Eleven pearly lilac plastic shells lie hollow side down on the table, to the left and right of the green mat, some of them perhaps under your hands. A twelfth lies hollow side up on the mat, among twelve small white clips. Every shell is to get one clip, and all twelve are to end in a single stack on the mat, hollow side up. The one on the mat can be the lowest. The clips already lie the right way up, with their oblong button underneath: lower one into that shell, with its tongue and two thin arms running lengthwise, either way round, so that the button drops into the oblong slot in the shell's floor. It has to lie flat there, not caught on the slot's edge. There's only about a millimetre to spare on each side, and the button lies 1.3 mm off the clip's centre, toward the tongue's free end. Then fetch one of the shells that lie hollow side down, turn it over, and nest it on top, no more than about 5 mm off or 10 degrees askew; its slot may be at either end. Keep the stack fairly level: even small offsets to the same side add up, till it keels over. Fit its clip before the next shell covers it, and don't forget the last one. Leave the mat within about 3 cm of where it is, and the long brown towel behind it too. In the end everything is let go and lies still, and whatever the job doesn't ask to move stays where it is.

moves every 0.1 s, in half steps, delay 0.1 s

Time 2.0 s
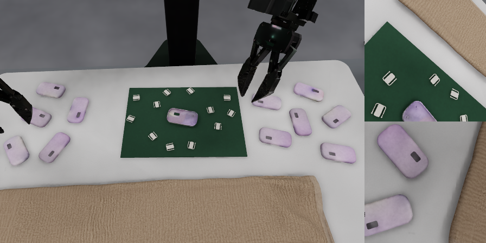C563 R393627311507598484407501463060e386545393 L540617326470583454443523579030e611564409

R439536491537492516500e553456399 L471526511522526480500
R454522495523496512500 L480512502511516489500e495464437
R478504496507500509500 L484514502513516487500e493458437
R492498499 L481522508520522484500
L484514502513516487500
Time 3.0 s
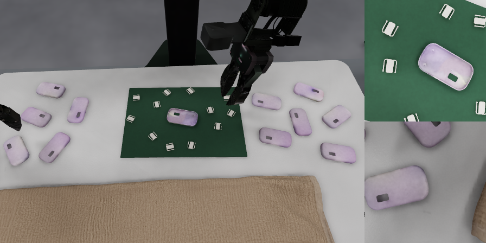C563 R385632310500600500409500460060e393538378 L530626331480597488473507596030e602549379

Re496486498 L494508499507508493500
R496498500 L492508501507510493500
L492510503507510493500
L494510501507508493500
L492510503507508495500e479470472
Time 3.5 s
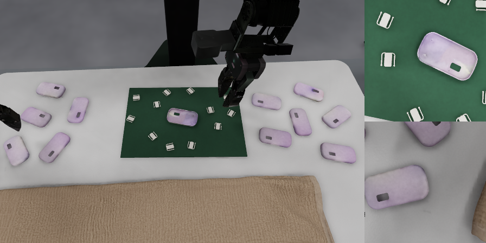C563 R385632310500600500409500460060e393537378 L528629332485599496481501598030e599544373

L494506499504506496500e488476481
L503500492
hold
hold
hold
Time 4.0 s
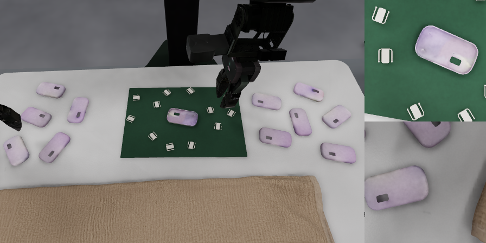C563 R385632310500600500409500460060e393537378 L528630332486599498483499599030e596541370

hold
R497512494500488498500 L486512499500498500500
R496526485500476498500 L474524497
R493522493500482502500 L478522502
R496518496500484502500 L484520500500498500500
R499518492500482500500 L482520498
R497520494502484500500 L480520502e481502492
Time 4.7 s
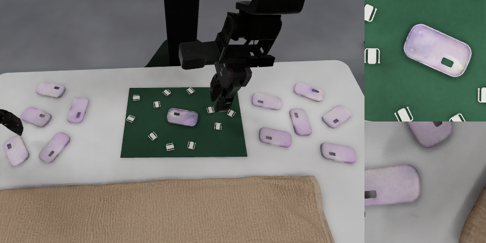C563 R384637307501600499417500445060e393537377 L523634332487599498482500598030e592544369

R498514496502490500500 L486514501500498500500e487494491
R500514498 L494512497
R500514498 L498514498
R500514500 L500514500
R500510502 L500516502
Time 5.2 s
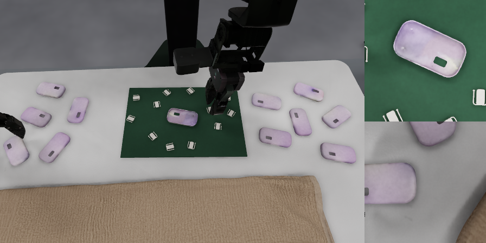C563 R384640306501600500419501441060e395538376 L521638331487599497481500598030e589544368

R500508502 L498516502
R502506500 L498516504e499490494
R502504500 L500510504e501488494
L502502496
hold
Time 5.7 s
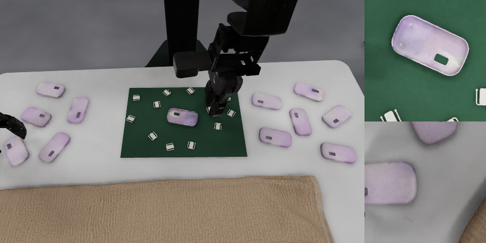C563 R384641306501600500419501441060e395539376 L521640332487599498481499598029e589544367

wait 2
L502504498
L502504498
L502504498
L502504498
L502504498
L502504498
L502504498
L502504498
L502504498
L502504498
L502504498
L502504498
L502504498
L502504498
L502500498
L504494498
L504496498
L502496498
R500500500500500500478 L500498500500500500485
R500500500500500500478 L500498500500500500485
R500500500500500500483 L500500500500500500488
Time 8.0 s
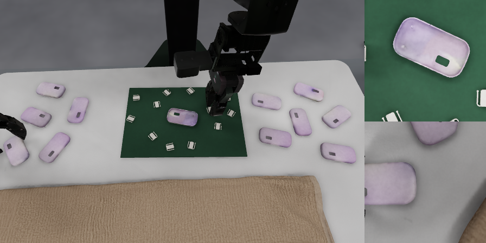C563 R384641306501600500419501441046e395539376 L521639332487599498481500598019e589544367

R500500500500500500493 L500500500500500500495
R500500500500500500493 L500500500500500500495
R500500500500500500493 L500500500500500500495
L500500500500500500505
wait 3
R500472500 L498494500500490500500
R500446500 L498488500500480500500
R496456496 L486484501500470502500
R496484498 L478482502502464504500
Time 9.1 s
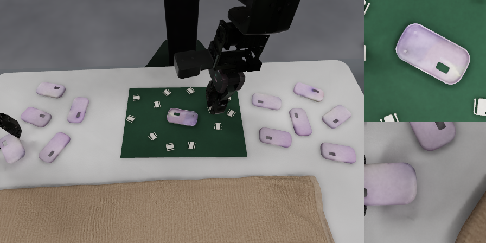C563 R384634306501600500419500441046e393537377 L522637331489599495469502595019e587547368

L467484505502462504500e470528501
L468484499502460502500
L471486493500458500500
L468488495502456502500
L466496502504456502500
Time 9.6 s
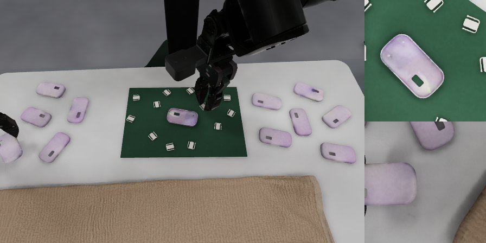C563 R384634306501600500419501441046e393536377 L514633331489599491440501580019e581553369

L468498501502458502500e499490494
L470502501502462500500e505484490
L480500496498464496500
L474500499500462498500
L467502505502464500500
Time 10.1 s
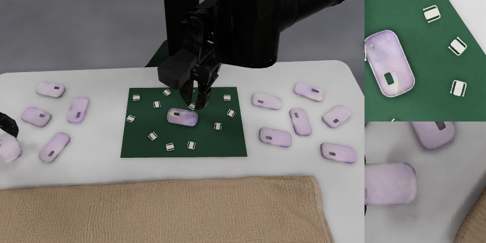C563 R384634306501600500419501441046e393536377 L507631330493599488415500553019e579554369

L479506508502480500500
L479504506500482502500e500494496
L480502502500476502500e501490492
L484502500500478498500
L492502499500488498500
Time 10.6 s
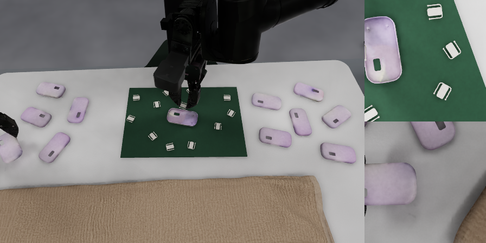C563 R384634306501600500419501441046e393536377 L502632331495599487406500534019e578555369

L488504503500490500500
L488506503500484500500e499488492
L481506504500482502500e497484490
L488504499500484500500
L492504501500488500500
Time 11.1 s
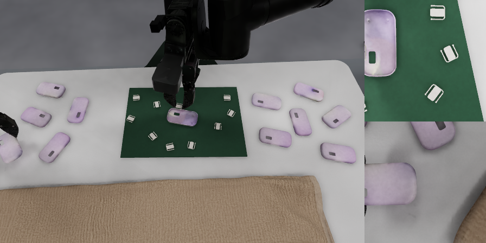C563 R384634306501600500419501441046e393536377 L498633331496599486402499522019e577554368

L494502501
L498502504e499490494
Le499490494
hold
hold
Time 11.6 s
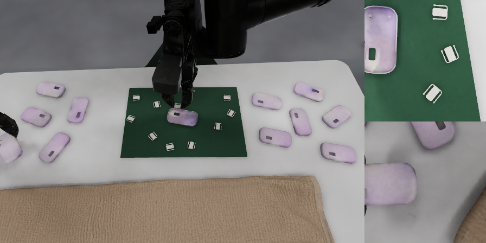C563 R384634306501600500419501441046e393536377 L497633331497599486402499520019e576554367

hold
hold
hold
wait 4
L499508494
L499516490
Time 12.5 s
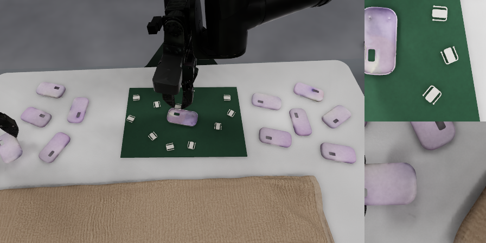C563 R384634306501600500419501441046e393536377 L498633331496599486402499519019e576553367

L501518488
L499516492e491482487
L499514492e492478485
L503506492
L500508498
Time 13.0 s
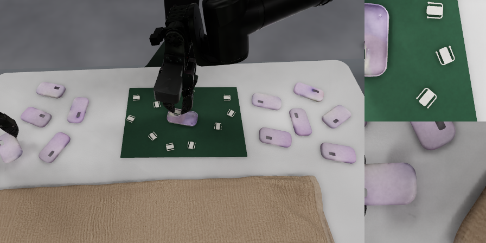C563 R384634306501600500419501441046e393536377 L498637329497599486402499519019e575551366

L496512502
L496512500
L498510502e494494495
L498506504e496492496
hold
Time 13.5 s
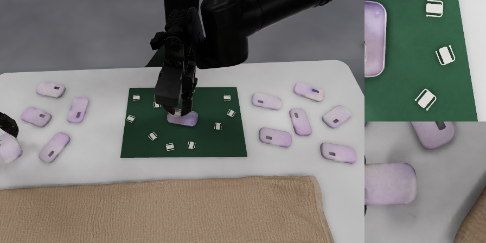C563 R384634306501600500419501441046e393536377 L497639329496599486402499519019e574551365

hold
hold
hold
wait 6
L500500500500500500514
hold
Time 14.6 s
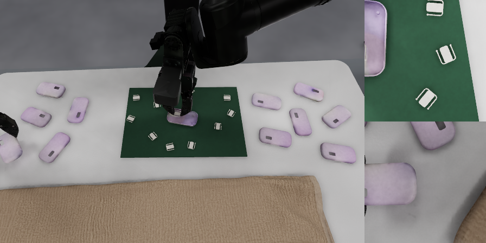C563 R384634306501600500419501441046e393536377 L497639329497599486402500520021e574550365

hold
L500500500500500500494
L500500500500500500491
L500500500500500500492
hold
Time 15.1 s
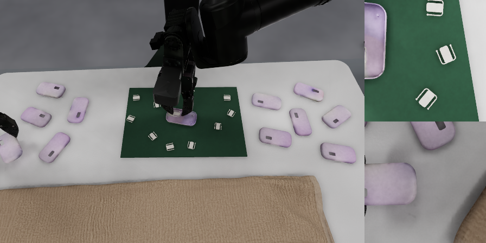C563 R384634306501600500419501441046e393536377 L497639329497599486402500520023e574550365

hold
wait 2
L500492500
L500484500
L502472500506502499500
L504464496510502497500
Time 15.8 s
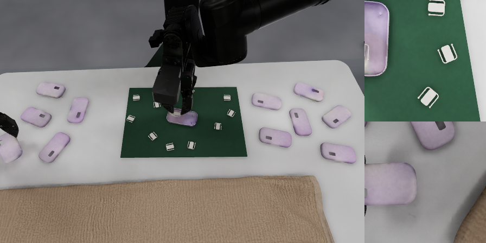C563 R384634306501600500419501441046e393536377 L497637330497599489402500520022e574549364

L509460489510500497540
L513464489510500497540e494456479
L511478489506500499531e498466484
L507490489500500498514
hold
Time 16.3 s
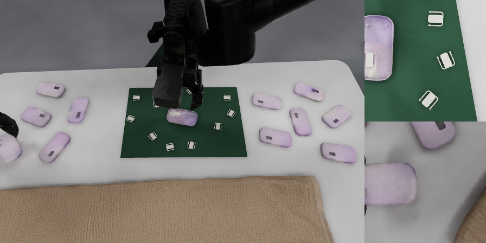C563 R384634306501600500419501441046e393536377 L499630329499600496402500520060e573543361

hold
hold
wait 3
R510480503499498492490 L500492498497504508500
R519462506498496482490 L500484500494508517500
R535452510495496475490 L504476500491508523500
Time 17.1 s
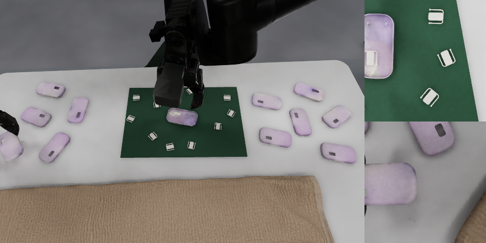C563 R386631307507600500420506440046e390534380 L499629329493600495403495523061e577543362

R550454517495498473490 L504472502491510527500
R550462517496496477490 L503476506493510523500
R552468520496496479490 L507476507494508521500
R562470523496496477490 L505474509494508521500
R564470525497496475490 L509474507492508521500
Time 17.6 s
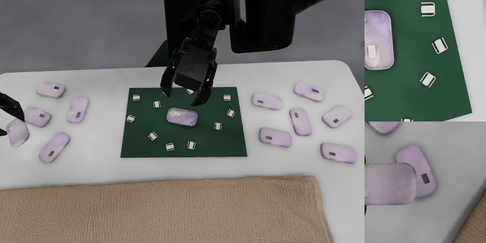C563 R400621313528596497424521438046e383530388 L500623329472595489408477531061e590542367

R540480516498498484490 L505482507494506515500
R538484516498498486490 L509484509496506516500
R556480520496498481490 L507480509494508519500
R566476525496496477490 L513476507494506521500
R542482517498496486490 L507484509496504516500
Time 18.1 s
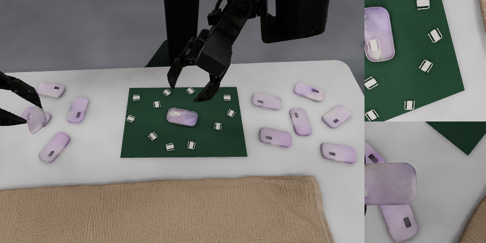C563 R414616318545589496430532436046e379529394 L501617331455588486415463538061e601541374

R540486516498498486490 L511486509495506513500
R558480522496498479490 L509480511494508519500
R564480527496496477490 L515478512494508521500
R540488518498498486490 L511486509497506514500
R542488519498498486490 L511486511497506514500
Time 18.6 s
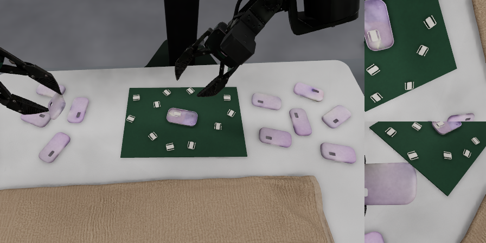C563 R427611323559580495438542434046e376528400 L503613333441579485425452546061e611540382

R558482522496498479490 L509480511494506519500
R567482527497496475490 L517480510492506521500
R540490520499496486490e496510516 L511486509495504513500
R542490521499498486490 L511486509497504514500
R560484521496498479490 L509480511494508521500
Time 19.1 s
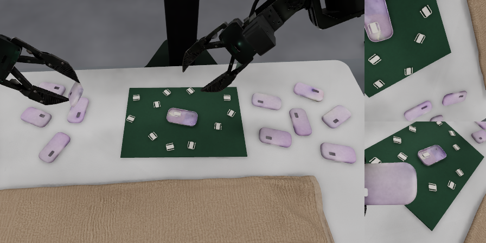C563 R441607328572569495447550431046e375528404 L505607335428568485436444553061e617539389

R567484529496496477490 L517482510492508521500
R542492521499498486490 L513490509497504514500
R544492519499498486490 L511488511497504514500
R558486520496498479490 L511480511494508519500
R569484530497496475490 L515480514494508521500
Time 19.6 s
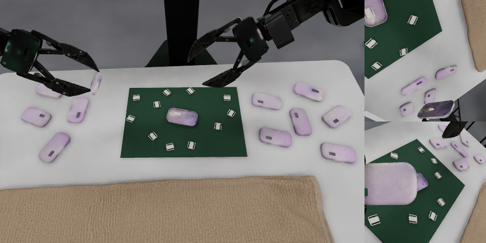C563 R454603333582557494457556429046e374529406 L508603337418555487449438559061e621538395

R544494523499498486490 L511490509495504513500
R544494523499498486490 L511490511495504513500
R560486522498496480490 L510482515494508519500
R569488530499496476490 L516484516494508521500
R548494521500498484490 L513494509497504512500
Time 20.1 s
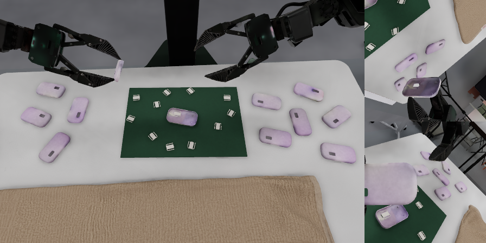C563 R468599338591541495469561427046e375532407 L510598340409539489464434566061e624537401

R548496523500498484490 L511494511499504512500
R560488522496498479490 L508484515496506520500
R573488532499496476490 L514486516494506521500e506512523
R548494523500496484490 L511496513497504512500
R550492521500496484490 L505492511497504514500
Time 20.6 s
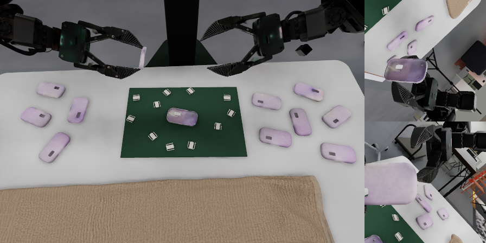C563 R481597344596527497480564426046e377538407 L512595343404526493476432569061e625539404

R560488519498498480490 L499482514494508519500
R570490526498496478490e522554502 L498484516494508519500
R548496521500498484490e517544506 L499492514497504514500
R541494510499500486490 L495498510497504512500
R537494508497498488490 L489500509497504512500
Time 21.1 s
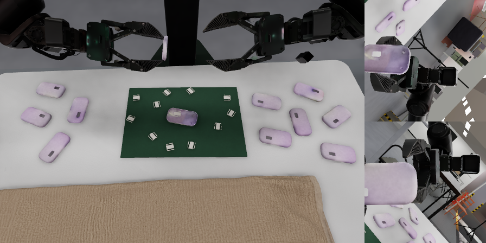C563 R494595348599512498491565424046e380547407 L511590345401511497490434574061e624541405

R535496508497498488490 L487502505497504510500
R528500505499500490490 L489502507499504508500
R523502507501500492490 L491500505499504506500
R520500504 L493502505499502506500
R516500504498500496490 L496502504497502506500
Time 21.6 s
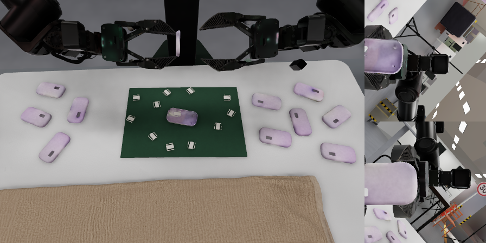C563 R501593349600504499497565424046e384552407 L508589345400504499497435576061e622545404

R514500503499500494490 L495504506
R516502504 L496502504500502504500
R516502504500498496490 L496500504499502506500
R510500503 L498502504
R504502500 L500504504
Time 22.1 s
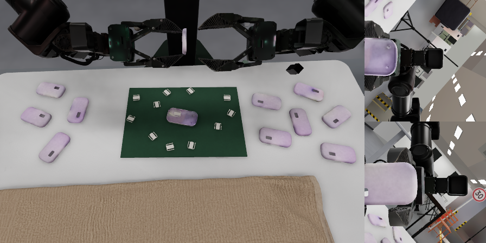C563 R504593350600500500500564423046e385555406 L507589346400500500500435576061e621546403

L500504504
L500502504
hold
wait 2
L490500503
L481498504
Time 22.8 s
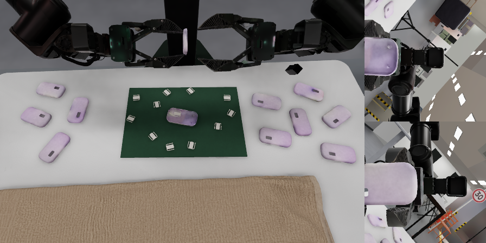C563 R504593350600500500500564423046e386555406 L507590346400500501500435576061e621547403

L479498506
L483498504498500500500
L485500504
L490500503
L488500503
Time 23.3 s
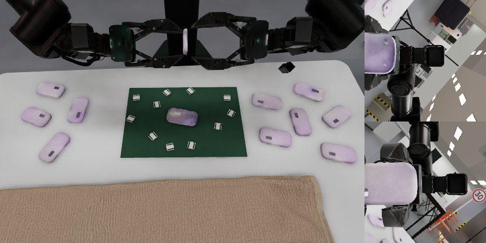C563 R504593350600500500500564423046e386555406 L503589347400500501501436577061e620548402

L486500501
L490500501
L496500500
L498500500500498500477
L498500500500498500477
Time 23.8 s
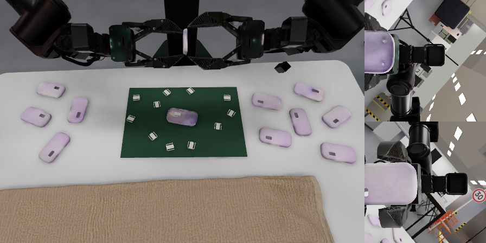C563 R504593350600500500500564423046e386555406 L501589347400500500500436577058e620549402

L500500500500500500482
L500500500500500500492
L500500500500500500493
L500500500500500500493
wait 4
R498500498500500500514
R498500498500500500514
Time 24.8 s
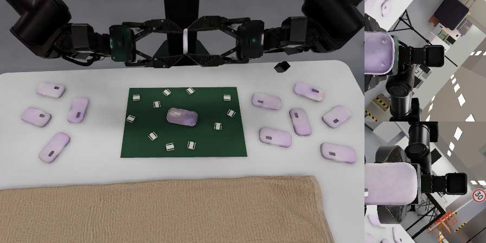C563 R504593350600500500500564423051e386555406 L501589347400500500500436577047e620549402

R500500498500502500511
R500500502500500500505
hold
hold
hold
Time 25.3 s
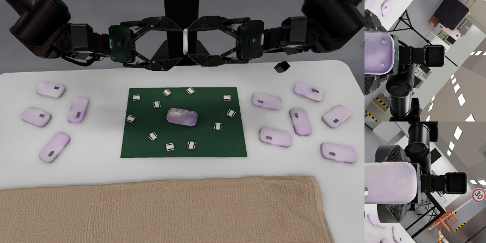C563 R504593350600500500500564423058e385554407 L501589347400500500500436577047e620548402

hold
R488502499503504508500 L508502501497504492490
R474502499508508515500 L514502499494508483490
R454502499512512523500 L523506488487512474490
R444506500515516528500 L528512481483514470490
R434508499515516530500 L527516473481514470490
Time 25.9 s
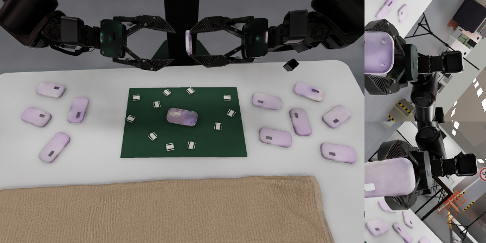C563 R496595349598516491483569430058e379545409 L505592347402517508497442581046e621544399

R432512499517514532500 L523522470481514470490
R428516494517516532500 L517526470483514468490
R430514493515516530500 L511528469483514468490
R430520495515516532500 L507530471483516470490
R433520491515516532500 L507532473483516470490
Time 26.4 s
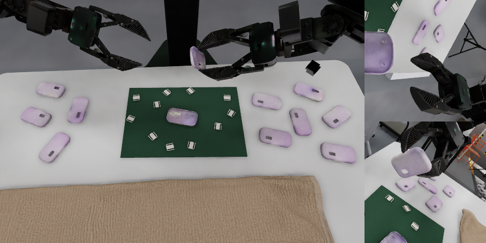C563 R478600348587545482453570446058e372528413 L510601341412545517494456590046e618540391

R433520491515516530500 L505532472483516468490
R433522489515516530500 L503532472483516468490
R433526489515516530500 L501530472485516470490
R433526485515516530500 L503534474485514468490
R433530483515516532500 L501534474483514468490
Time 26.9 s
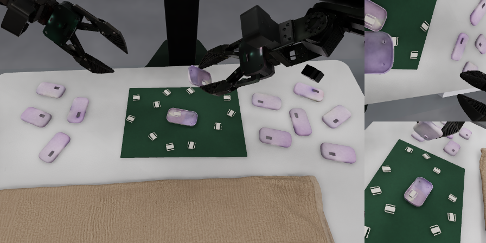C563 R460608346568570480428560464058e371521415 L511610335432571520496470595046e610538380

R435530483515516532500 L499534476483516468490e458498459
R439530483515516530500 L499534476485516468490e454498459
R439532483515516528500 L496534477485516470490
R442534482515516528500 L498536478483516470490
R439538483515518530500 L500538480485516468490
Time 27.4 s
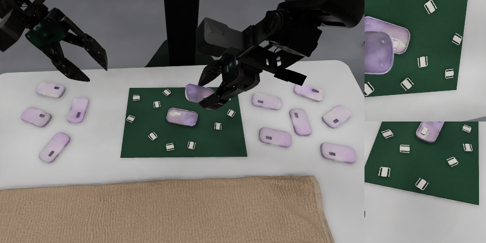C563 R443617343542589483410539484058e373526411 L512620329457589516504484599046e599536370

R443540484515518530500 L500538480485516468490
R447544488517516528500e519554472 L500538480485516468490
R473526491510510515500e514540481 L501522490490510481490
R479526492509510513500 L501520492492508483490
R471532493510512517500 L503524486490508479490
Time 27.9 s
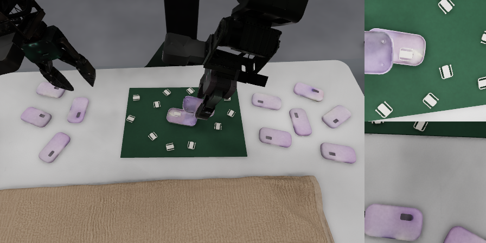C563 R430626340517598491402518500058e376535405 L512628325482598509513494599046e586534362

R475534493510510515500 L497524492490510481490
R484520496507506509500 L501514494493506489490
R492518497505506509500 L503512494495504489490
R492520499505506511500 L503512492495504489490
R496522500505504507500 L498512496495504489490
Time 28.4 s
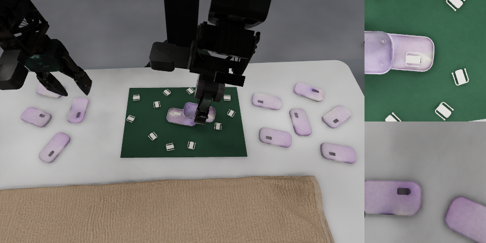C563 R426631339507600495400508506058e379540402 L512632325492600505518497598046e579533360

R494518499505504507500 L503512494495504491490
R494516499505504507500 L500510496495504493490
R498516500504504504500 L503508494497502494490
R496516498503506506500 L501508494497502494490
R494516499503504506500 L501508494497504494490
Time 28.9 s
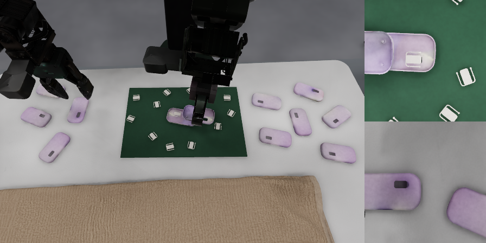C563 R424635339501600498400501509058e381543400 L512634324498600502520499598046e575533358

R500510500 L500506496496502496490
R498504500
hold
hold
hold
